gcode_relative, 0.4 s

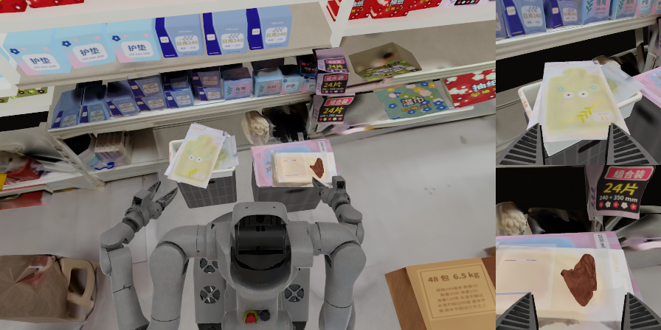R 376 -335 582, 79 2 -61, 3 -100 0, 92. L 310 346 679, 80 -33 -50, -38 -92 0, 69. Camera -197 41 1818, 47 -2 -88, -3 -100 1

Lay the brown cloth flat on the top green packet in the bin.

T1 G91 G1 X33.6 Y-0.2 Z-21.2 A-0.2 B0.1 C-1.2 S92.3
T2 G91 G1 X0.0 Y0.0 Z0.0 A0.0 B0.0 C0.0 S69.9
